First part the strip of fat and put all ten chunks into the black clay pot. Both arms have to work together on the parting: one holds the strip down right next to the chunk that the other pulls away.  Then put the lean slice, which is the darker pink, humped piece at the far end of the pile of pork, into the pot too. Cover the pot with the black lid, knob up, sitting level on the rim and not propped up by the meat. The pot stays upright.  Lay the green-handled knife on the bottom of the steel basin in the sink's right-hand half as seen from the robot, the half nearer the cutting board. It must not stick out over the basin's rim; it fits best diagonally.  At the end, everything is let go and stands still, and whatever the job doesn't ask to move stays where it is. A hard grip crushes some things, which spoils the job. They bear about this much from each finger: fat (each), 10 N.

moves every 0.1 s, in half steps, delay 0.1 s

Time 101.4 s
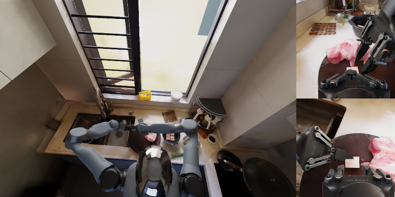C550 R483787382490594532596500529044e578694347 L485789387581557515517500402000e383687322

R498504500
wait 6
R498520502 L498510500
R497538506 L498518500
R500530502500500500495 L496516500
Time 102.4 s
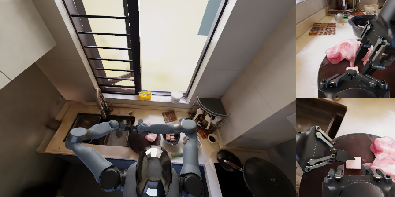C550 R483790382490594532596501529044e577695347 L485790387581556514517500401000e383687323

R500510502500500500495 L496506502
R500498502500500500494 L498502502
R500498500500500500494
R500498500500500500494
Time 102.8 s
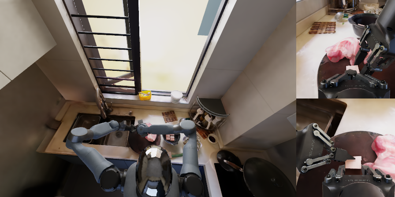C550 R483792382490594532596501529038e577697347 L485791387581556514517500402000e383688323

R500498500500500500494
R500498500500500500494
R500498500500500500495
hold
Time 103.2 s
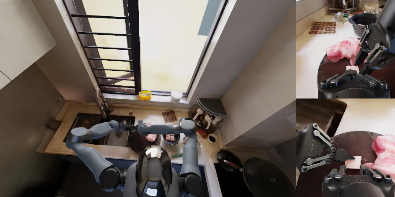C550 R483792382490594532596501529032e577697347 L485791387581556514517500402000e383688323

hold
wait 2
R502498486
R505496473
R505482473
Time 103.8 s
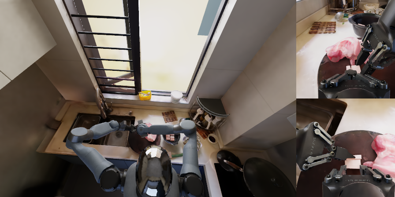C550 R483792381490594532596500529031e577697347 L485791387581557515517500402000e383688323

R504470483
R501468494e506472501
R502480496e502478500
R504486500
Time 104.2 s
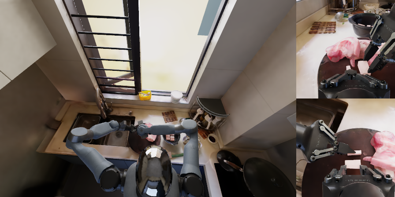C550 R483787377490594532596501529031e578694347 L485791387581557515517500402000e383688323

R504488498
R502486502
R500488500
R502490500
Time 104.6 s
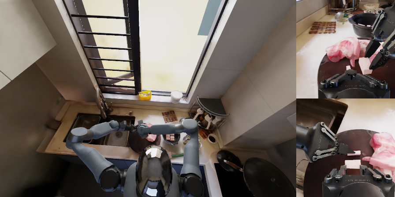C550 R483784377490594532596501529031e579692347 L485791387581557515517500402000e383688323

R502490500
R502488502
R502490502
R502496502
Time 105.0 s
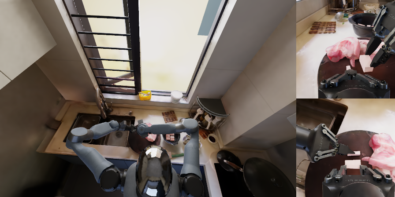C550 R483782377490594532596501529031e579690347 L485791387581557515517500402000e383688323

hold
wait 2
R516480498500504498500 L499478492500498500500
R532458496500508498500 L498454486500496502500
R547460502500508500500 L500456464
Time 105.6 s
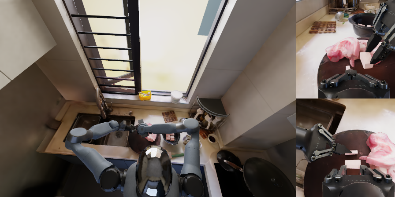C550 R486780376491595532596500527031e581689347 L484789387580557515519500402000e382687321

R561478503500508500500 L503474441500498500500
R571494504500510498500 L499492426
R569498502500508498500 L501492425498498500500
R569502502500508498500 L501490427
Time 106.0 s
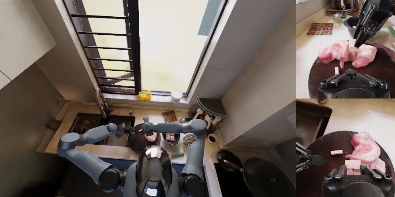C550 R498775378494594532598499521031e591686343 L483785377579558518521501402000e376685310

R571502502500508498500 L501490427500498500500
R569502502500508498500 L501490427
R569500504500508498500e545480472 L501490425498498500500
R569500504502508498500e545478470 L502490429
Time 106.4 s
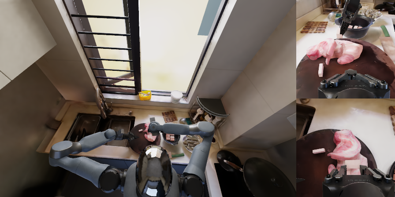C550 R512776378497595532599498515031e601685338 L482784363578560519523501403000e370686297

R571500504502508498500 L502490429
R569502502500508498500 L502490429500498500500
R569500504500508498500 L502490429
R569500506500508498500 L504488431498498500500
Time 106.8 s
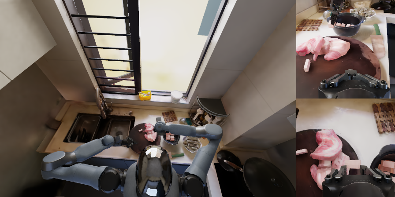C550 R526775379500595532600497509031e611682331 L480783350577561520524502403000e367689283

R571502504500508498500 L503490437
R569502504500508498500 L505492461
R569500504500508498500 L506496483
R569500504500508498500 L503498496
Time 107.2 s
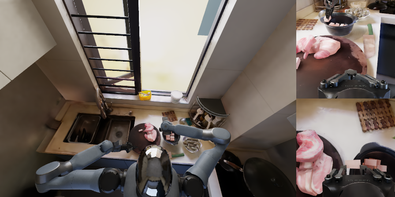C550 R540776380503595532600495503031e619681324 L480782340576561521525501403000e366691271

R571500504500510498500e533486460
R569502504500510498500e531486460
R569502506500508498500
R565518506500508498500
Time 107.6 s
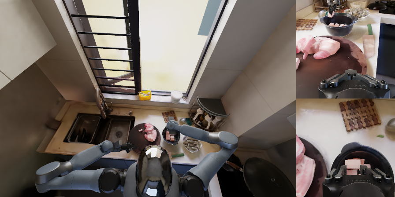C550 R554776381507595531600494497031e626680316 L481781340577561521525501403000e366691271

R561532509500510498500
R545552507
R531564508
R515568504
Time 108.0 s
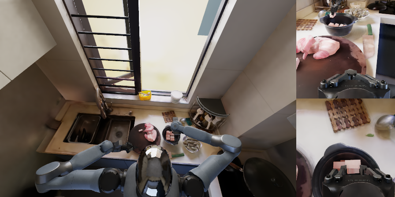C550 R564782383509595531600493493031e629682312 L481781340577561521525501403000e366691270

R509566505
R500542504500500500513
R502520502500500500513
R498480500502500500510
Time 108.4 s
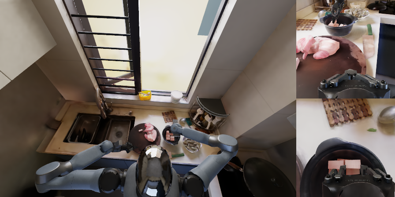C550 R566793383509595531599493493037e628686313 L481781340577561520525501403000e366691270

R498458496
R496452497
R498472498
R498478498
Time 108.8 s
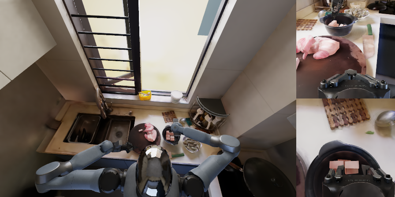C550 R566786383509594531599493492044e629684312 L481781340577561520525501403000e366691270

R500478496
R498474500
R498480498
R498484500
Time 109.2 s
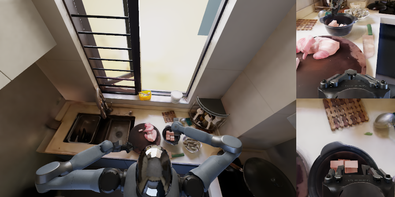C550 R565782382509595531599493492044e630682311 L481781340577561520525501403000e366691270

R500488498
R500488500
R500488498e500486498
R500488500
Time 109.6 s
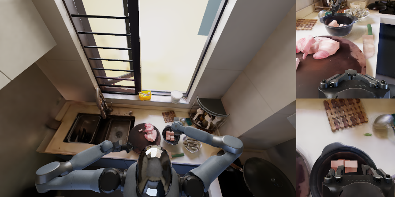C550 R565780382509595531599493493044e630681310 L481781340577561520525501403000e366691270

R500492500
hold
hold
hold
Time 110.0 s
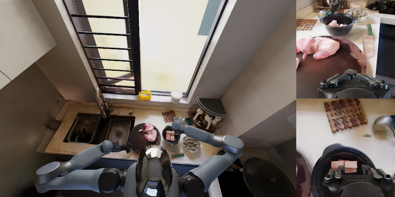C550 R565778382509594532599493492044e630679311 L481781340577561520525501403000e366691270

hold
R474500499500496500500
R450500502500492502500
R430498502500490502500
R428498505500490502500
R426498507500490502500
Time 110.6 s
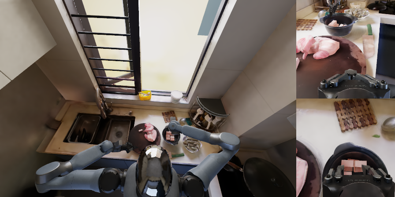C550 R556778382507595532600494498044e626679316 L481781340577561520525501403000e366691270

R430498506500492502500
R430498506500492502500
R428498507500490502500
R428500507500490502500
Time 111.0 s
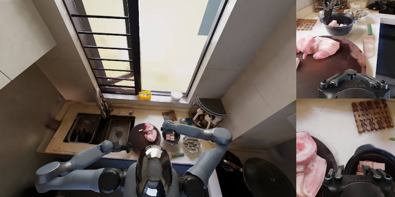C550 R541778382503595532600495505044e618679324 L481781340577561520525501403000e366691270

R430498506500492504500
R430498506500492504500
R428498507502490502500
R426500507500490502500
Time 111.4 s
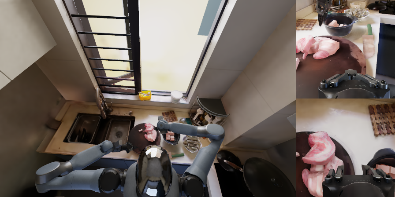C550 R528777383500595532599496511044e610680332 L481781340577561520525501403000e366691270

R428500507500490502500
R429498509500490502500e457518529
R426498505500490504500e455522528
R428500507500490504500
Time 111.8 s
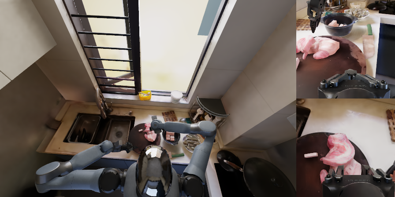C550 R513777384496595532598497519044e600681338 L481781340577561520525501403000e366691270

R428500507500490502500
R426498507500490502500
R426498505500490504500
R428500507500490504500
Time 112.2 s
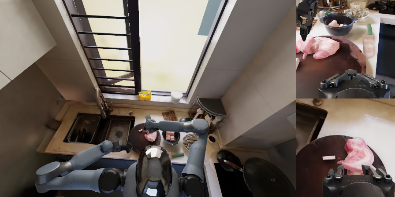C550 R499777384493595532597499526044e591683343 L481781340577561520525501403000e366691270

R430504506500490502500e452528518
R456502505e471528512
R466514502500496502500
R468522506
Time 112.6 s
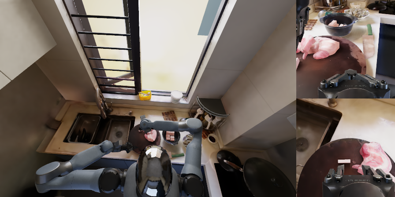C550 R488778385490594531595500531044e583687346 L481781340577561520525501403000e366691270

R464526500500496502500
R480518502
R490518503
R492520503
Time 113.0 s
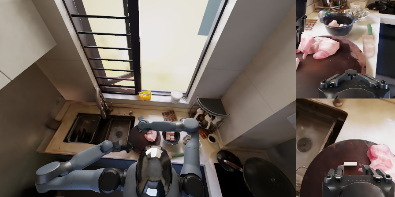C550 R484782385488594531594501533044e579690347 L481781340577561520525501403000e366691270

R494522501
R494516501
R494512501
R494512501
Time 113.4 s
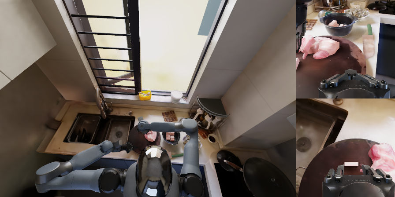C550 R483785385488594531594501533044e578692348 L481781340577561520525501403000e366691270

R496512500
R496512500
R494510501
R496506500
